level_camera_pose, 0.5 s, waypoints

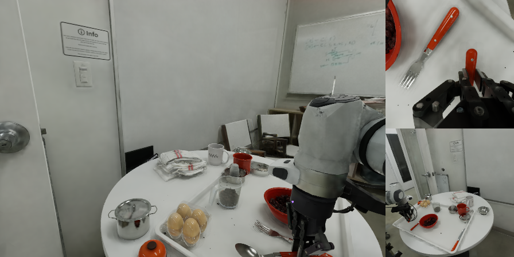R 248 363 337, -1 100 1, 1 1 -100, 15. Camera 424, 1 24 97, 100 -3 0
R562591334499600501501501400015

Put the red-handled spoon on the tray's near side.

R564589333500600500502500400000
